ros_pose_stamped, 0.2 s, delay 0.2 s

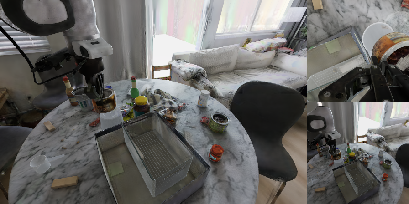R 519 -83 223, -2 -2 -100, 78 62 -2, 5. Camera 298 -462 504, 67 46 -58, 57 -82 1
pose: {position: {x: 0.5190, y: -0.0825, z: 0.2226}, orientation: {x: -0.434, y: -0.901, z: 0.012, w: 0.003}}
gripper: {position: 0.0048}

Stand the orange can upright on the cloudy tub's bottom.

pose: {position: {x: 0.5323, y: -0.0967, z: 0.2180}, orientation: {x: -0.425, y: -0.905, z: -0.001, w: 0.000}}
gripper: {position: 0.0001}
